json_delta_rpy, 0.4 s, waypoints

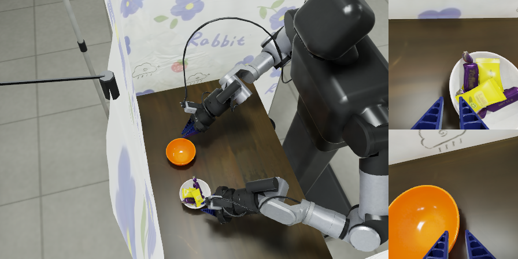R 429 -171 73, 79 14 -60, 1 -97 -23, 20. L 436 142 82, 73 -32 -60, -22 -95 23, 19. Camera 574 544 1282, -13 -51 -85, -97 26 0

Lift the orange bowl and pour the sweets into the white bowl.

{"right": {"position": {"x": -39.9, "y": -7.3, "z": 59.8}, "rotation": {"roll": 0.3, "pitch": -0.3, "yaw": -0.1}}, "left": {"position": {"x": -38.3, "y": 15.5, "z": 59.2}, "rotation": {"roll": -0.2, "pitch": -0.2, "yaw": -0.1}}}
